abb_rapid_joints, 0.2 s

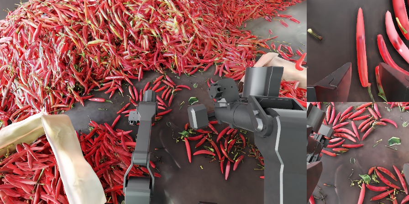R joints -32 80 109 -79 -17 -16, 287 -262 365, 67 -8 -74, -16 -99 -4, 86. L joints -32 140 127 -63 -9 -87, 468 -118 61, 30 0 -96, 80 -55 25, 29. Camera 149 1 753, 50 -26 -83, -46 -89 0
T_ROB_R: MoveAbsJ [-32.4,79.9,109.0,-79.5,-16.9,-15.9], vmax, fine, tool0;
T_ROB_R: g_MoveTo 86.0;
T_ROB_L: MoveAbsJ [-31.6,139.5,127.1,-62.6,-8.9,-87.0], vmax, fine, tool0;
T_ROB_L: g_MoveTo 29.1;

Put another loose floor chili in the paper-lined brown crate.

T_ROB_L: MoveAbsJ [-31.3,141.8,124.6,-57.6,-8.8,-86.6], vmax, fine, tool0;
T_ROB_L: g_MoveTo 29.3;
